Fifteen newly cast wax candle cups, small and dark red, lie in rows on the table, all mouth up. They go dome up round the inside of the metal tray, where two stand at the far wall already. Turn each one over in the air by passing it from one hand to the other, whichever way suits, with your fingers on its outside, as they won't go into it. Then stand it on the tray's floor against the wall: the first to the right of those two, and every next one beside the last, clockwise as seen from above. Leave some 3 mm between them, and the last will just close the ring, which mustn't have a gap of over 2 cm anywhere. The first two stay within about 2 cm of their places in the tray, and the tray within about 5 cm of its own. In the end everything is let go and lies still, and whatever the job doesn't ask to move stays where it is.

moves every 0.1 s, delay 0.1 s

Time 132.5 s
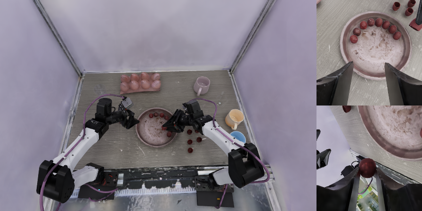C561 R510716339430567527558574467028 L470707350577546545556487418056

R508522497490520476500 L464532511481491523500
R509524498490521476500 L464531510481491523500
R509527498489522476500 L465530510481491523500
R510531498488522475500 L464530510482490522500
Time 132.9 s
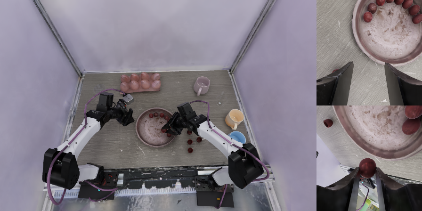C561 R510721337451582530568558455028 L461715355562566542566486426056

R512533497487522474500 L464530510482490522500
R512531496488522474500 L464530508482490522500
R513529496489522475500 L466529509482490522500
R514526495491521476500 L468527507483491521500
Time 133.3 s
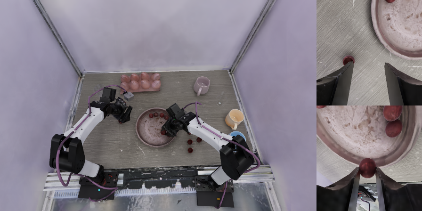C561 R509728337475593527572537441028 L453723360544582536574490434056

R515521495493518480500 L473522503486492517500
R515518495493517481500 L476519500486493516500
R515516495494516482500 L479516498487493514500
R513514496494515483500 L482514499488493513500
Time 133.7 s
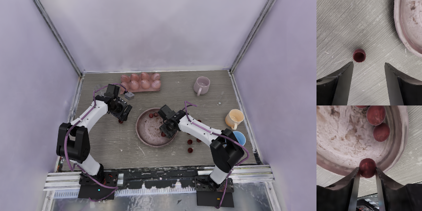C561 R510734336494597523569521430028 L447729363528591529579495439056

R513514494495513484500 L485514497489494511500
R514510493496510488500 L488509494490495508500
R514508494497509488500 L490508494491494507500
R514508494497509489500 L492508495491494507500
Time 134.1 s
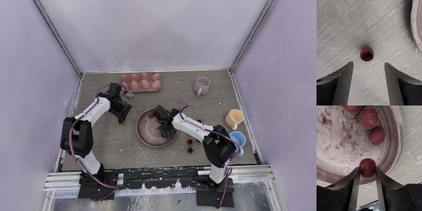C561 R510736336506598520565511425028 L444733364519595525581499442056

R512509496497509488500 L493510495490494507500
R512511494496509487500 L493512494490494508500
R512509494496508488500 L494510493490495507500
R513506494497507490500 L495506492492496505500
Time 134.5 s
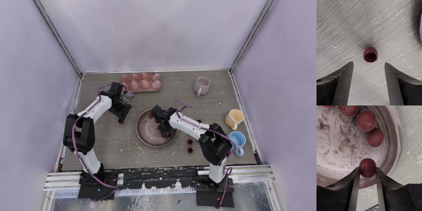C561 R510738336512598518562506422028 L442735365513597522583501445056

R514504494498506492500 L496502493493496504500
R513503494499505493500 L497501492494497502500
R512503495499505494500 L498501493494497502500
R511503495499504494500 L498501492494497502500
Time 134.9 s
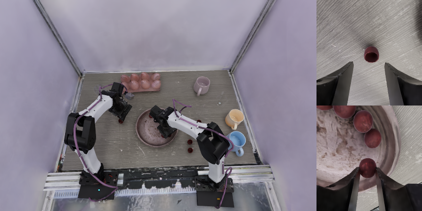C561 R511738336515597516560504420028 L442736365510597520584502446056

R510503495499503495500 L498501493495498502500
R507503496500502496500 L498502493496499501500
R504503497 L499501495
R503503498 L499501498
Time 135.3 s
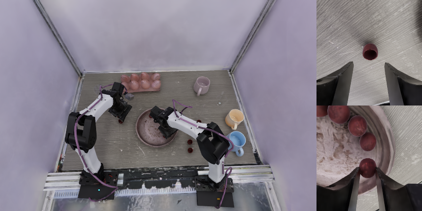C561 R513738336520597516558502418028 L441736363509598516585501447056

R502503498
R502503498
R502503498
R502503498
R502502498
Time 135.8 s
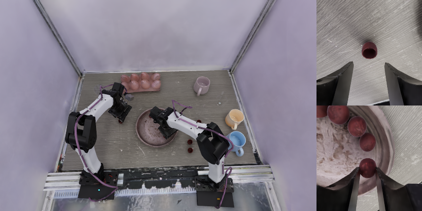C561 R513738335520597516558502418028 L441736362508599515585501447056

R501502499
hold
hold
hold
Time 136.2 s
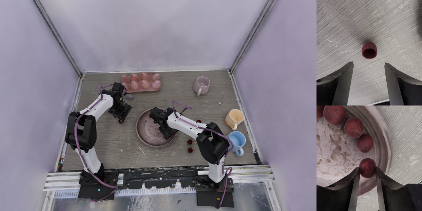C561 R513739335521596516558501418028 L441736363508598515585501447056

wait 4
R499504500 L502506501
R499509499 L502512500
R499513499 L502517499
R498513500 L500521496
R497510502 L499521493
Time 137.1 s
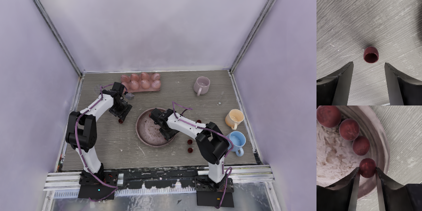C561 R515742334522596514558499418028 L442737365509598518585502447056

R496508503 L499520491497500501500
R496507503 L499518492
R496507502 L499517492
R497507502 L499518491497500501500
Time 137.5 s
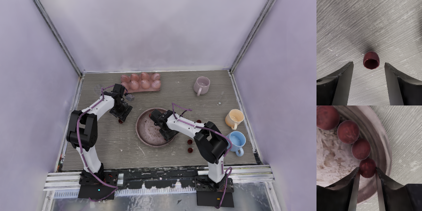C561 R514744334522596515558499418028 L442741365509598518585502447056

R497507501 L499518491497500501500
R497505501 L499515490497500501500
R497503501 L499512490497500501500
R497501502 L499510490497500501500
